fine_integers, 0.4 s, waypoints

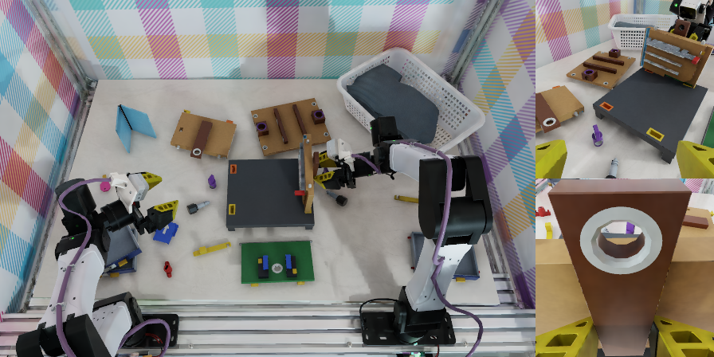R 350 -120 115, 4 94 -34, 100 -1 10, 30. L 259 224 188, 58 -78 -21, -80 -60 1, 69. Camera -159 -6 967, 50 1 -87, -1 -100 -1
35011,-12027,11528,-14355,-15183,-11163,3003,25923,22428,18812,18645,-9272,14985,6944

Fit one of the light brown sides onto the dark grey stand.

34023,-11938,11535,-14459,-15155,-10861,0,25931,22427,18837,18624,-9296,15010,6948
